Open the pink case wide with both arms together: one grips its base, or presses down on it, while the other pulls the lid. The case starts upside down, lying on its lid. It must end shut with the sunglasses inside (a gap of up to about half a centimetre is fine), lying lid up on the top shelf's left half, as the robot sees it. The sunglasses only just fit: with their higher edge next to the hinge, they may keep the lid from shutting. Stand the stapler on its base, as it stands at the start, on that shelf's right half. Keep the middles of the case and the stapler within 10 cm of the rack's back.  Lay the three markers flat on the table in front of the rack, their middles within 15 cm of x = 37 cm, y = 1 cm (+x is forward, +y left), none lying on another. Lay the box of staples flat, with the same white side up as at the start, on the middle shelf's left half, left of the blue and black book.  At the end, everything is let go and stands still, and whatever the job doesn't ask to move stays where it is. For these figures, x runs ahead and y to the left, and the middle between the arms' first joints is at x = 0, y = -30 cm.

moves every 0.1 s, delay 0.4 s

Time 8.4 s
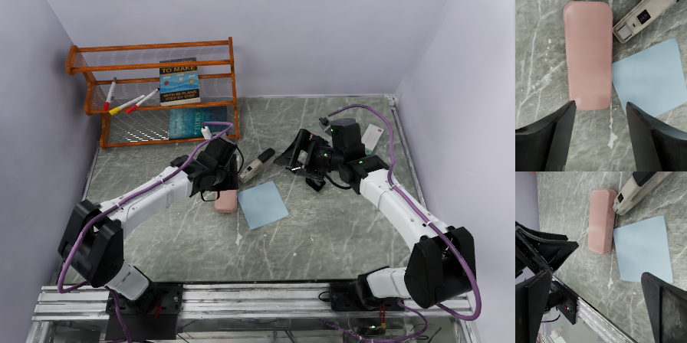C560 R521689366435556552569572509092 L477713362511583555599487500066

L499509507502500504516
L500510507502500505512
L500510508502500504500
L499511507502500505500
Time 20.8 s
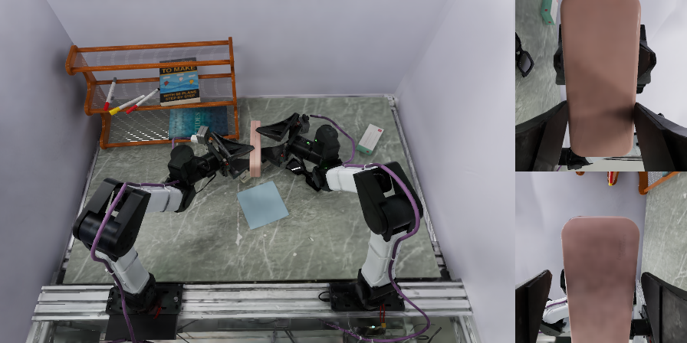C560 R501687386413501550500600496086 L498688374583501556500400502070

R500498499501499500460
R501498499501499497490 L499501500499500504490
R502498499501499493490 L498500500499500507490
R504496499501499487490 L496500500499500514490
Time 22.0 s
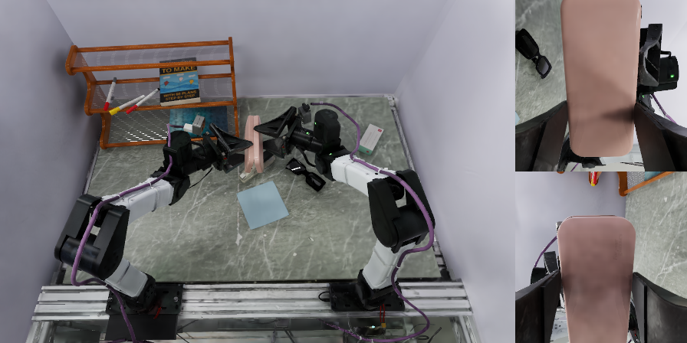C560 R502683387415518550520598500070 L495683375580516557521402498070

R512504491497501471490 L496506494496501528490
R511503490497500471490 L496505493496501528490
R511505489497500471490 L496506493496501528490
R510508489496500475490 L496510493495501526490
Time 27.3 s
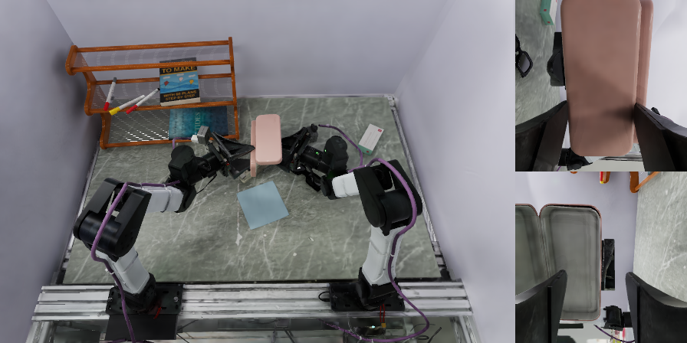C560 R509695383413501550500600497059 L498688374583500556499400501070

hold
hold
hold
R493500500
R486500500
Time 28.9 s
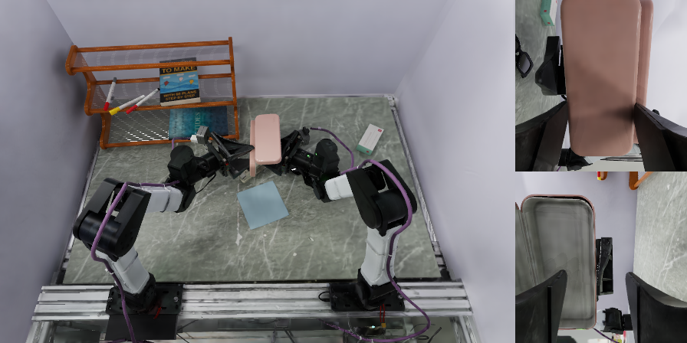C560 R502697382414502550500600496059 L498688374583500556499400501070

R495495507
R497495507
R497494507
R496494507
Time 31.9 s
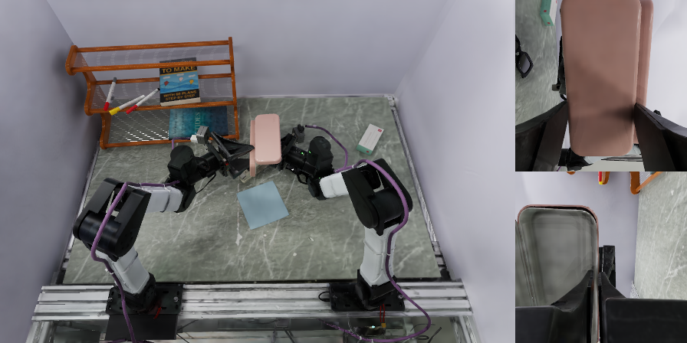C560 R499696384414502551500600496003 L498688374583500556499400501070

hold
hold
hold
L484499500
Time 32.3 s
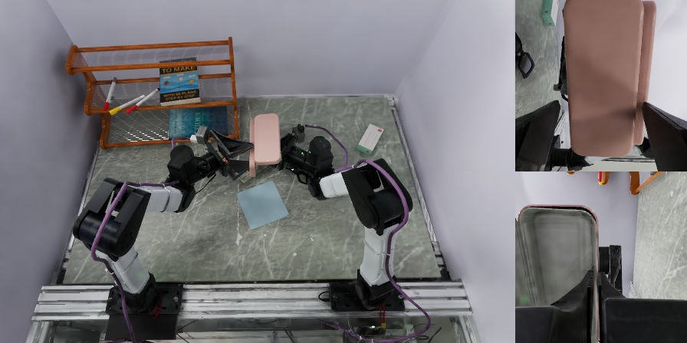C560 R499696384414502551500600498003 L498688374583501556500400501091

L466499500
L449500497501500507500
L441496494503500513500
R498500497500499497498 L451493487505502520500
R495502495500499493498 L461499483504504525500
R491504490502498485498 L469511482500504528500
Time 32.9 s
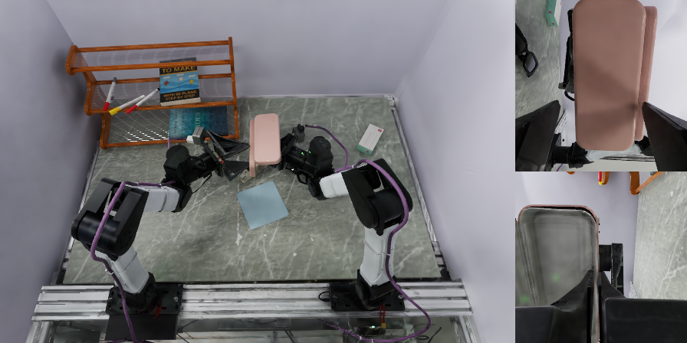C560 R499696384414502551500600498003 L492689375582502557500400503091

R487505487503498479498 L470515485498504529500
R484508485504497475498 L467515486499502529500
R484513486503498472498 L466513485499502529500
R486521487502498470498 L465512484499502529500
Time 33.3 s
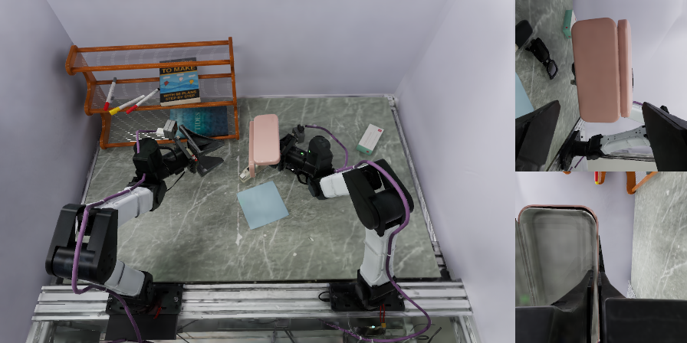C560 R498697383414506551505600497003 L474685373579512560520402494091

R489527486500499468498 L465511484499502529500
R491528486500499468498 L463511485500500530500
R492526485501499468498 L462511484500500530500
R492523484502499468498 L461509484500499530500
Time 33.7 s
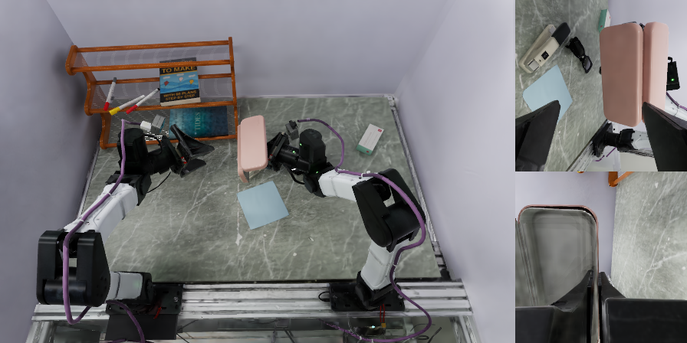C560 R492694378415519549524597503003 L466686370575528560541409491091

R493521484502499468498 L460507485500499530500
R494520484502499468498 L459506486501499530500
R495520485502499468498 L458505485501499530500
R496522486502499468498 L458504485501499530500
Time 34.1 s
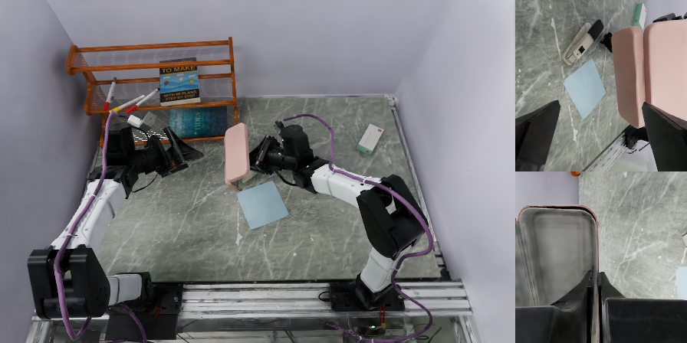C560 R486700373424544547553585507003 L455687367564546561566426488091

R497527486501499467498 L458502485502499530500
R497534486499500466498 L458501486502499530500
R499539485498500464498 L457500486502498530500
R501539484499500464498 L457499487502498530500
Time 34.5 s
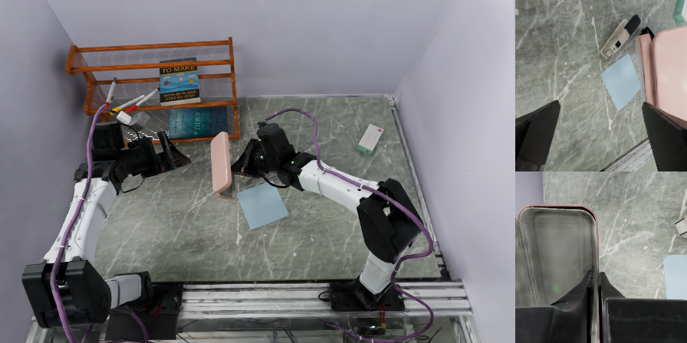C560 R480699368435559549572568514003 L444689364549559564583446486091

R502536484500500464498 L458498488502498529500
R503535484500501464498 L463497490502498525500
R504536485500501464498 L468497491501498521500
R506543487500501467498 L474497493501498517500
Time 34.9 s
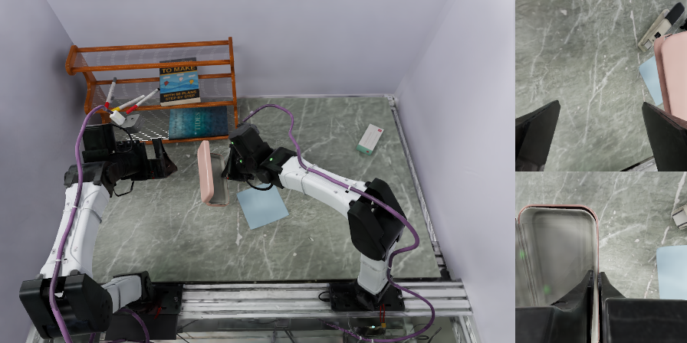C560 R475702364449571549585549517003 L435690361534567566593468484091

R511550488500501468498 L478498493500498514500
R516554492499502475498 L484499495499498509500
R517554497499502482498 L489500495498498506500
R516540500500503488498 L492501496498498503500
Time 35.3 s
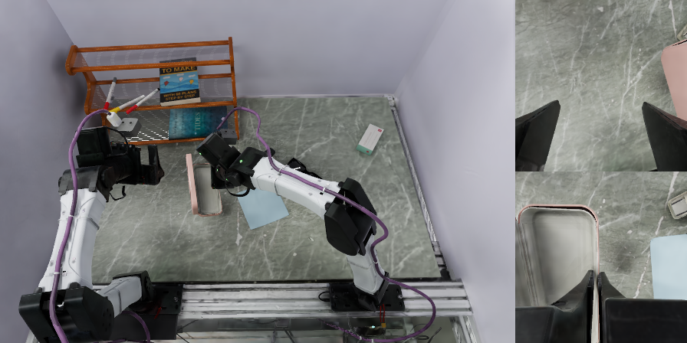C560 R469707360468580550595524521003 L425689359519570569598490483091

R514529501500503492498 L495501496498498502500
R511524502500502493498 L495501496498498501500
R509522501500502494498 L496501496498498501500
R510523500499502494498 L496500496
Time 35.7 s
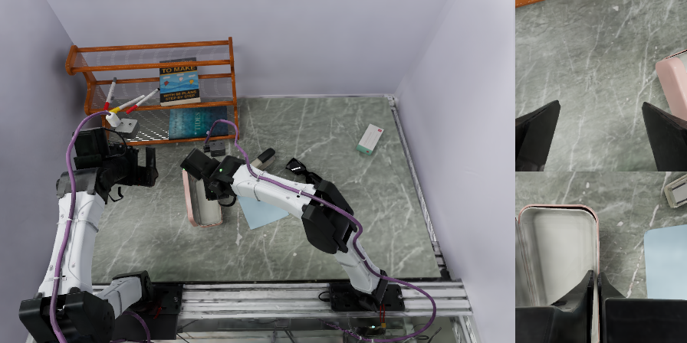C560 R469719357483585550597506521003 L422689359513570570599499483091

R510523500499502493498 L498499497
R510521499498501494498 L499498499
R507516500499501495498 L499497500
R505509499499501497498 L500496501
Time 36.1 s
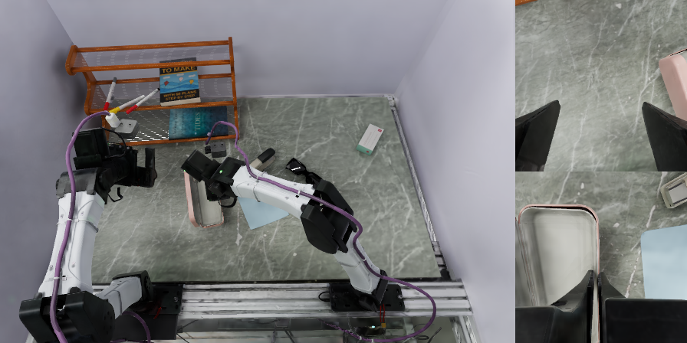C560 R469719357484584551598506521003 L421689358512571569599499484091

L500496502
R500497500 L500496502
R500497500 L500498502
R500497500
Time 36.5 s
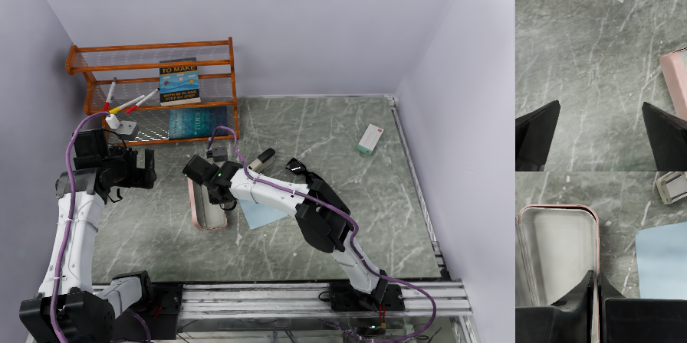C560 R472725357489586550598501520003 L421690357511572568599499485091

R500497500
R500497500
R500497500
R499497500
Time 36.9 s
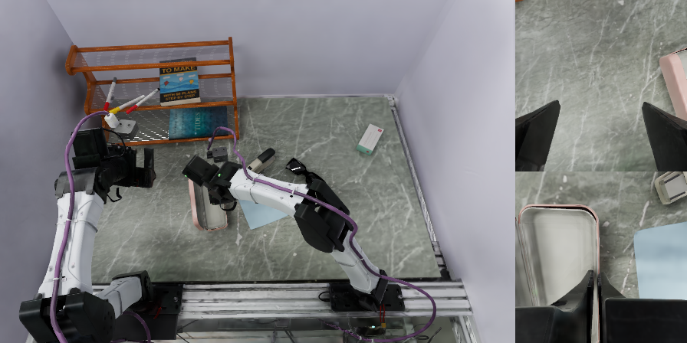C560 R472725357490586551598500520003 L420689357511572569599500485091

R499497501
R498497501
R498497501
R498497501
R497505501
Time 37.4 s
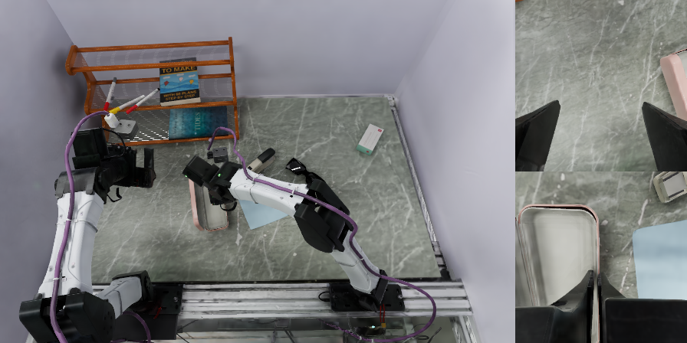C560 R473725357490586550598499520003 L420689357511572569599500485091

R497513501
R497513501
R497518501
R499524500499500500498
R501527499
R503526497
R503524497
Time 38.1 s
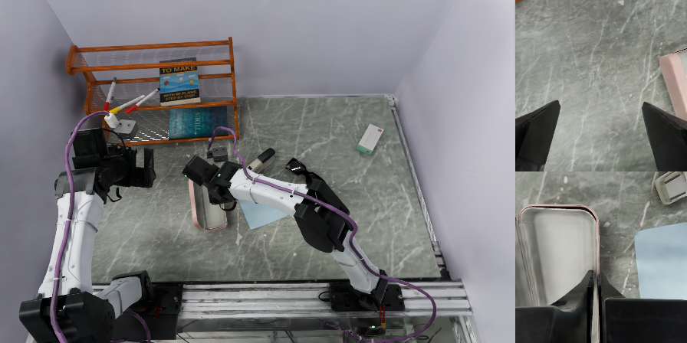C560 R472725357489585551598501519003 L420689357511572569599500485091

R502521498
R501522498498499499498
R502524497
R503525497497499499498
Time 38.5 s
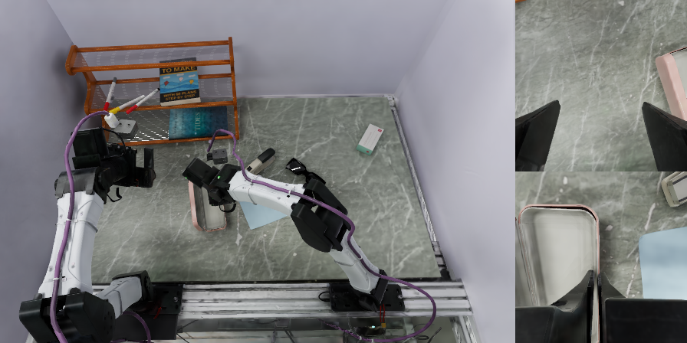C560 R471729357489585551598501519003 L420689358511572569599500485091

R503521496
R503518496
R501515495
R502515495
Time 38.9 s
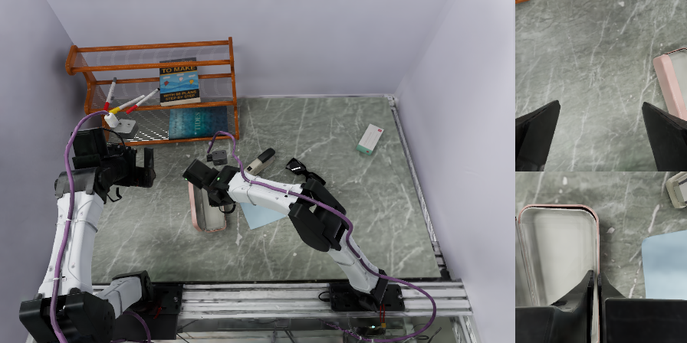C560 R471731358489585551598501519003 L420689358511571569599500485091

R503515495497499499498
R503515495497499499498
R502513495
R501509496
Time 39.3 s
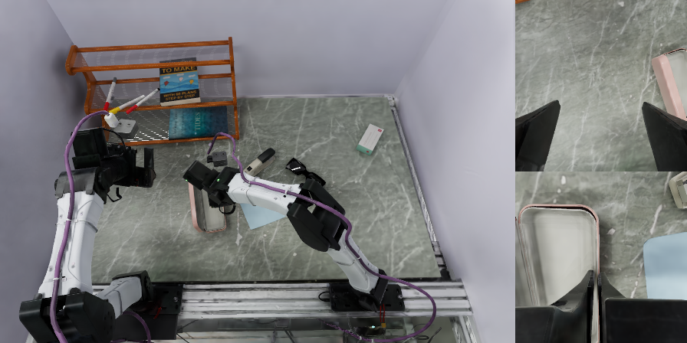C560 R470732358489585551598501519003 L420689358511571569599500485091

R499504498
hold
hold
hold
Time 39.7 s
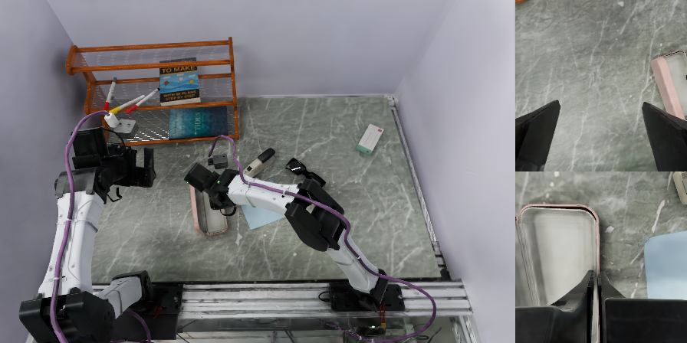C560 R471736357490587549598500520003 L420689358511572569599500485091

R501499500501500499518
R501499500501500499518
R501499500501500499516
R503499501
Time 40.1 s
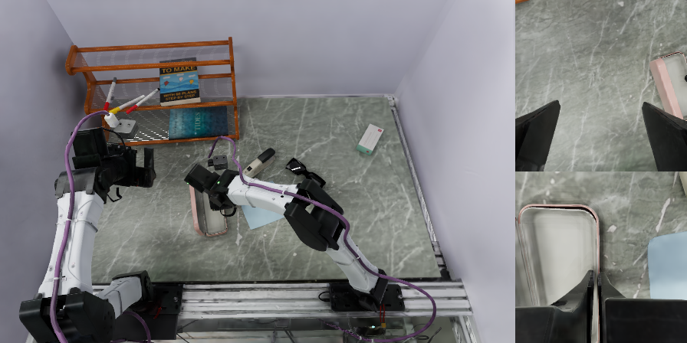C560 R471736357489587549598501520003 L420689358511572569599500485091

R503499501
R503499501
R502499500
R503497500
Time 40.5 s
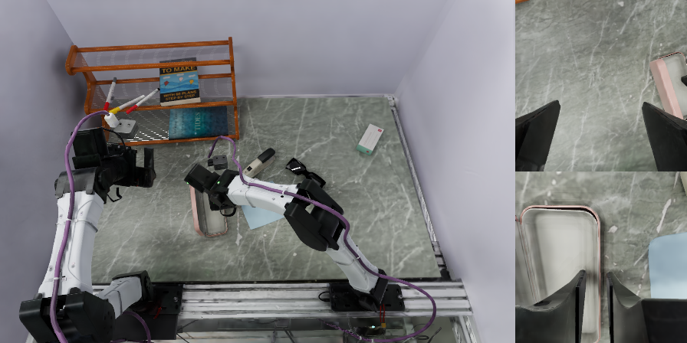C560 R471736357488587549598502520020 L420689358511572569599500485091

R503495500
R503495501
R503496501
R503496501
R503496501
R503496500
R502496500
R501496500
R500495501
R499495502
R498495501
R497495501
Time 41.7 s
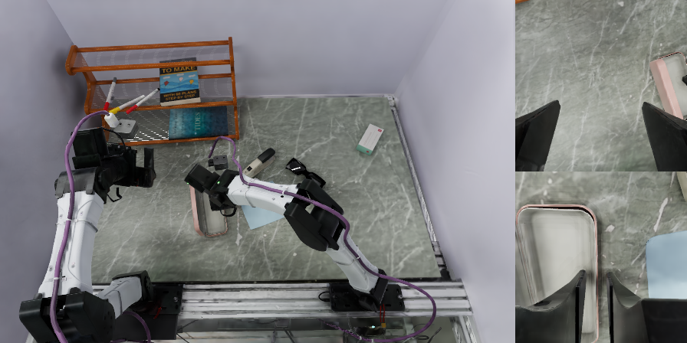C560 R471736357490587549598500520020 L420689358511572569599500485091

R497495501
R497495502
R498480501
R498464501
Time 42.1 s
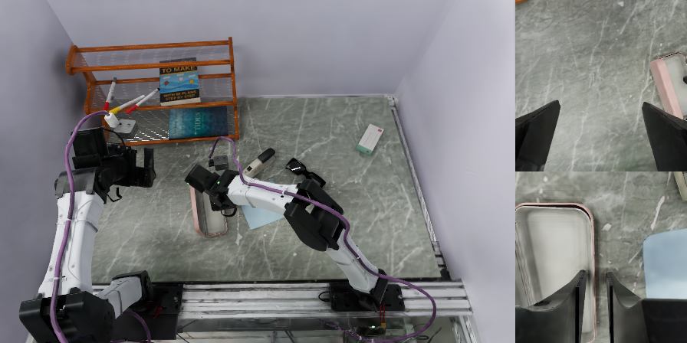C560 R472736356491587549598499520020 L420689358511572569599500485091

R498444501
R499429500
R515430504499496501500
R532440507497493498500
R554466512495487495500
R565485520493483494500
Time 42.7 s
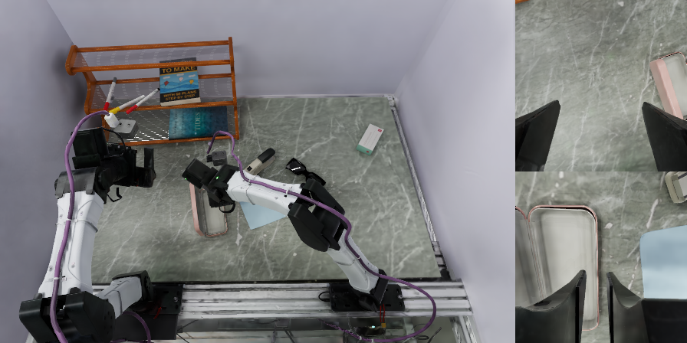C560 R471727357490586549598500520020 L420689358511572569599500485091

R568502521492478494500
R564512521492475496500
R556515521493473498500
R552515521493471499500
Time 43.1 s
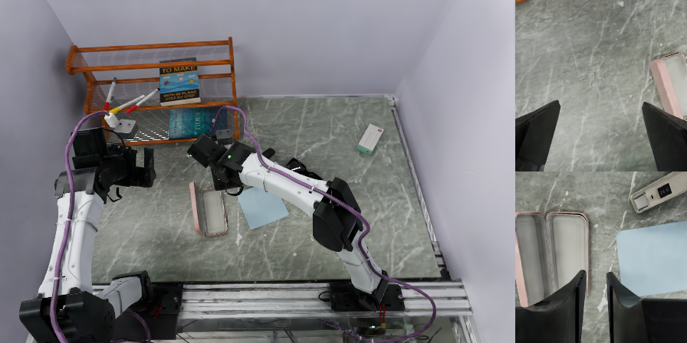C560 R479708362487585550597501524020 L420689358511572569599500485091

R550514523494471501500
R551514524495470501500
R551518522495471501520
R550520521495471501520
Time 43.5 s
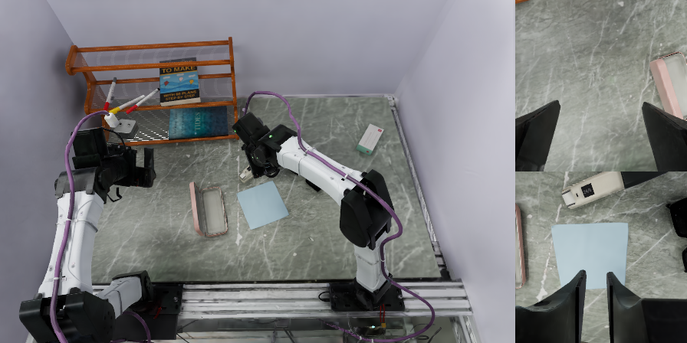C560 R504709370487590542593496537020 L420689358511572569599500485091

R541524517496474502523
R534529514495476502510
R523537508495482503507
R515543507495486503500
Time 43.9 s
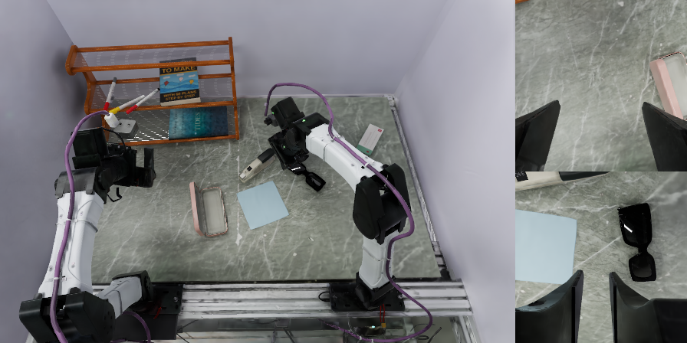C560 R524711379482592534584496554032 L420689358511572569599500485091

R504540501495490504500
R496532500495492504500
R491523499496494504500
R490518499497495504500
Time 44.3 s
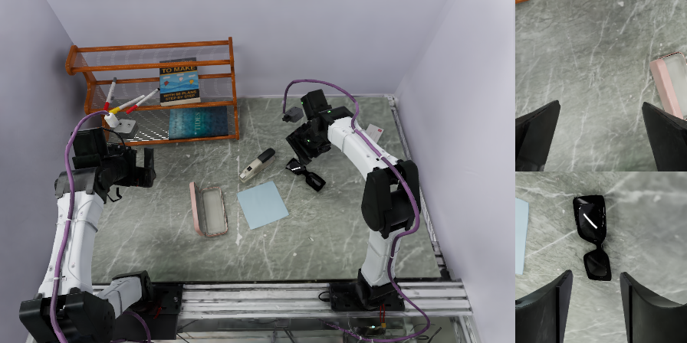C560 R540715385479593531574495567048 L420689358511572569599500485091

R491518498496496504500
R492518498496497504500
R493517497496497504500
R495513496497498503500
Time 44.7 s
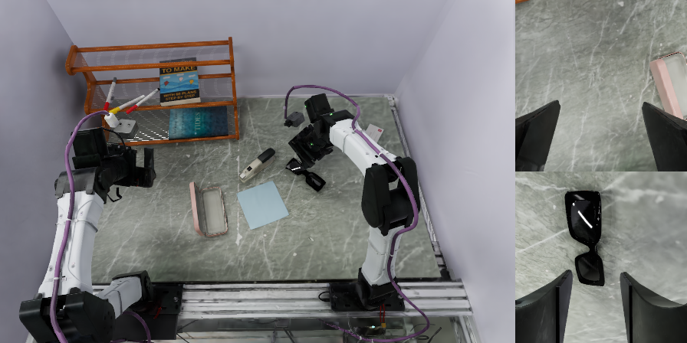C560 R541718385478593529571495570048 L420689358511572569599500485091

R497506497
hold
hold
hold
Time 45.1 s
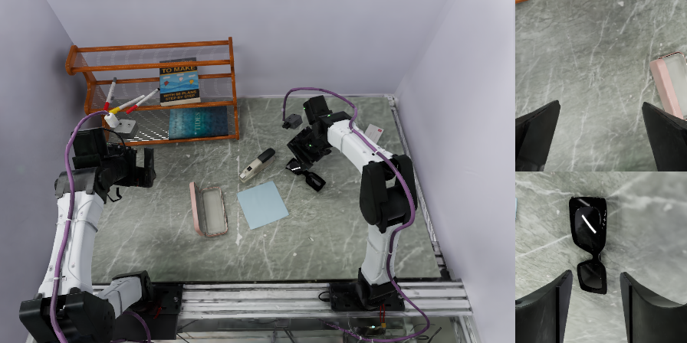C560 R539722385475593526570499572048 L420689358511572569599500485091

hold
hold
hold
hold
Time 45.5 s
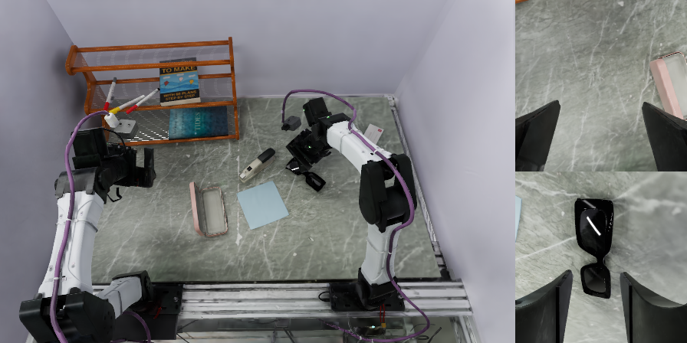C560 R538723385473593525569501572048 L420689358511572569599500485091

R501507500
R501516500
R501522500
R500524501
R500521503500500499500
R499517504
R499514503
R500513502
R500513501
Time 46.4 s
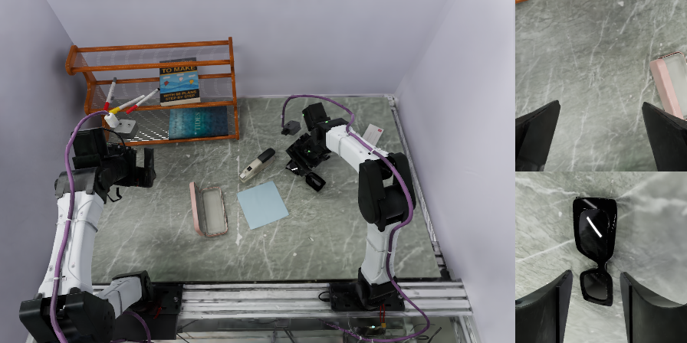C560 R539729384473593524569501572048 L420689358511572569599500485091

R500513501
R500510501
R501507501
R501504501
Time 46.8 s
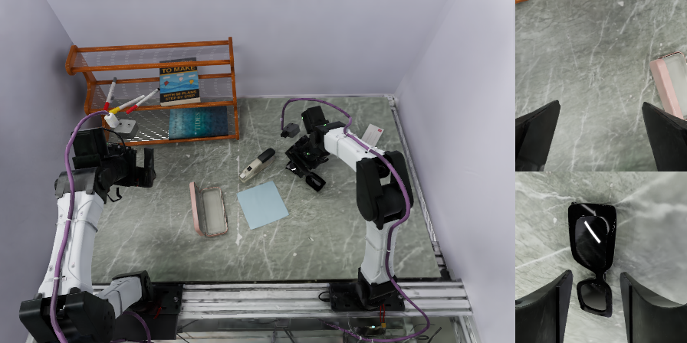C560 R538732385473593525569501572048 L420689358511572569599500485091

R501504500
R501504500500499499494
R501504499500500499494
R501503499500500499488
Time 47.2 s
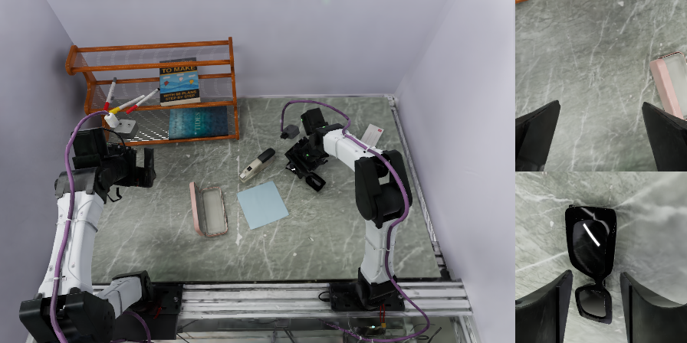C560 R538734385473593525569501572048 L420689358511572569599500485091

R501502499500500499488
R501500501500500499488
R501499501500500500488
R501499501500500500488
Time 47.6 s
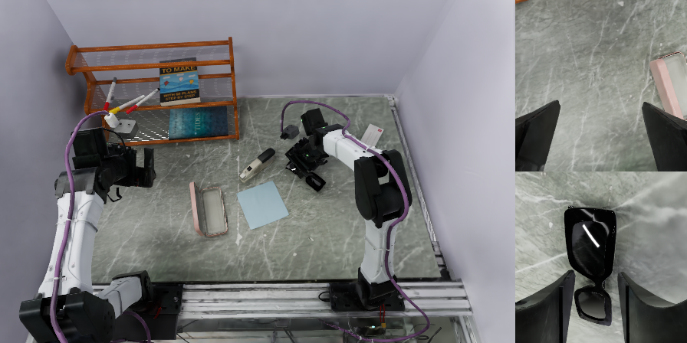C560 R538735385473593525569501573042 L420689358511572569599500485091

R500499501500500500488
R499498501500500500488
R499498501500500500494
R500498501500500500494
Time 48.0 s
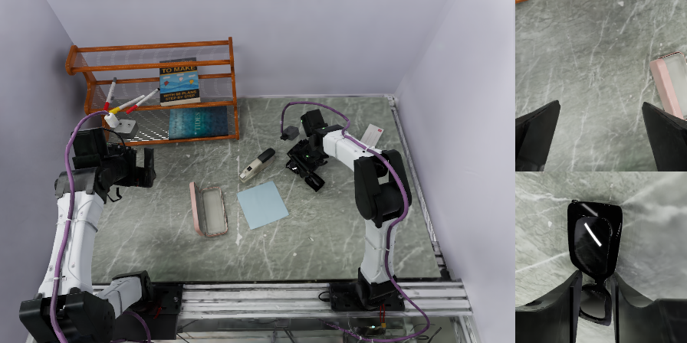C560 R539735385473593524569501573027 L420689358511572569599500485091

R500496501500500500494
R500495501500500500504
R500495501
R500495501
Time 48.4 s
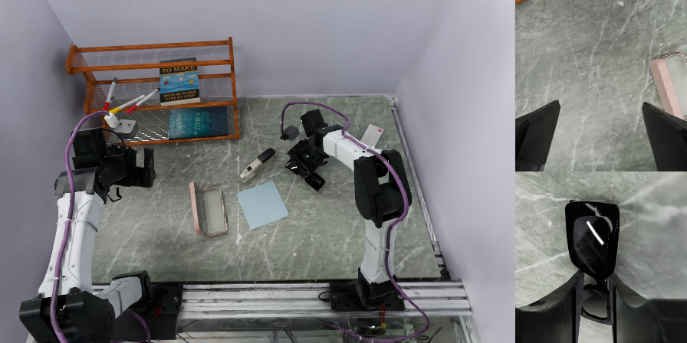C560 R539735385473593524569501573024 L420689358511572569599500485091

R500495501
R499495501
R499495501
R499496502
R500497502
R500498501
hold
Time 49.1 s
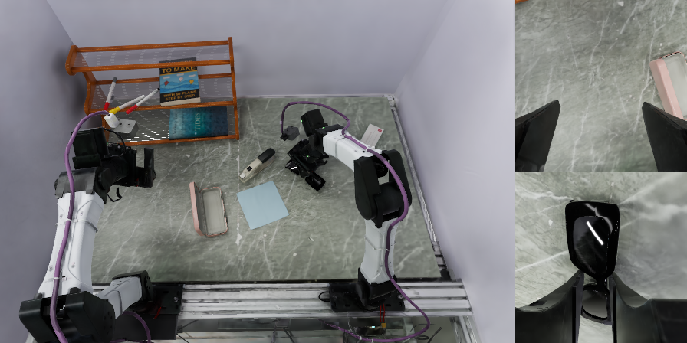C560 R539735384474593524569501573024 L420689358511572569599500485091

R499498501
hold
R500498501
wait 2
R500481500
R500463500
R491444496500502501500
R483431490500504503500
R474439480498507504500
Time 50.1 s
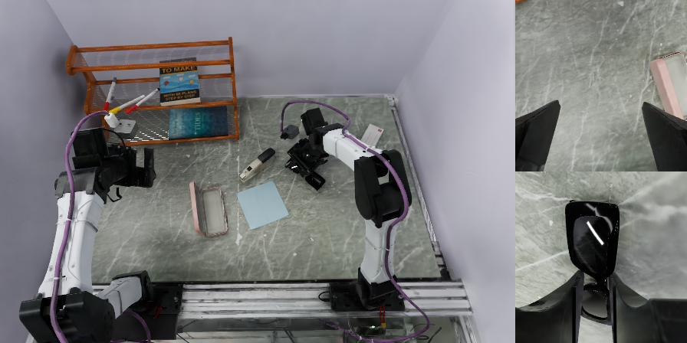C560 R539734385474593524569501573024 L420689358511572569599500485091

R465452472496510506500
R461467467494512506500
R472482474494511505500
R472485477495512505500
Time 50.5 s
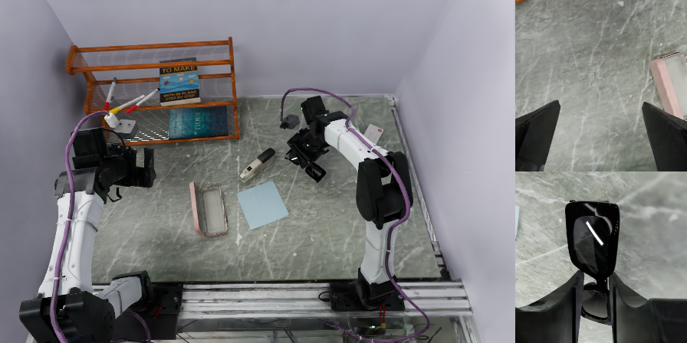C560 R536721387473593525570501572024 L420689358511572569599500485091

R469483480496513506500
R461480478497515508500
R466481482499512507500
R465483482499513508500
